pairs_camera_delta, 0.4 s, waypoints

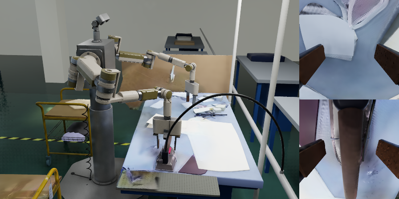R 93 257 1565, 0 94 34, -98 -7 19, 84. L 336 19 2344, -1 94 34, 42 31 -85, 83. Camera 869, 0 -94 -34

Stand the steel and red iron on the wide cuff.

R: grip=-63 | L: grip=+1
